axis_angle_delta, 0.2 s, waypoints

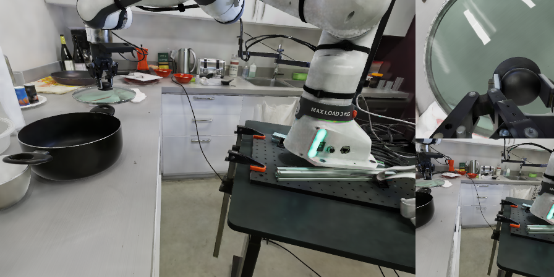R 788 -196 141, 3 -1 -100, 25 97 0, 46. Camera 175 568 359, 18 -88 -44, -97 -23 7

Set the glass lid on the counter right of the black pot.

position: -2.5 -0.2 -4.3; rotation: -0.47 -0.59 0.66 0.8; gripper: 0.6
